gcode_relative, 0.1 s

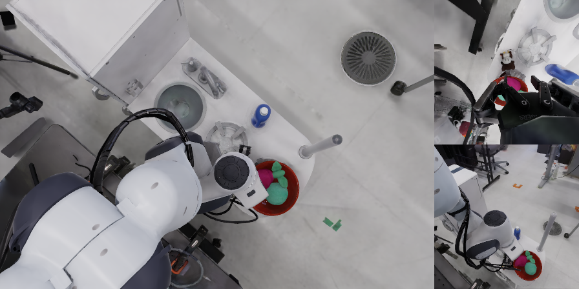R 554 -93 123, 9 -9 -99, 84 54 3, 66. Camera 505 -41 1289, 5 5 -100, 69 -72 0

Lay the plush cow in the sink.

G91 G1 X-4.9 Y5.5 Z-2.2 A-0.7 B-0.3 C-4.6 S65.4
